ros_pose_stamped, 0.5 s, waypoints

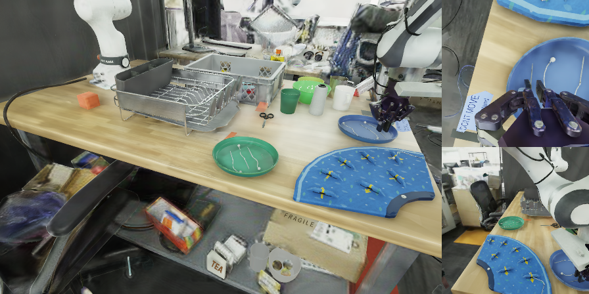R 598 -299 26, -2 1 -100, 49 87 0, 16. Camera 179 524 414, 75 -38 -54, -44 -90 2
pose: {position: {x: 0.5979, y: -0.2994, z: 0.0255}, orientation: {x: -0.255, y: -0.967, z: -0.003, w: 0.011}}
gripper: {position: 0.0158}

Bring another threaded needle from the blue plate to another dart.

pose: {position: {x: 0.6047, y: -0.3049, z: 0.0145}, orientation: {x: -0.253, y: -0.967, z: 0.001, w: 0.002}}
gripper: {position: 0.0161}
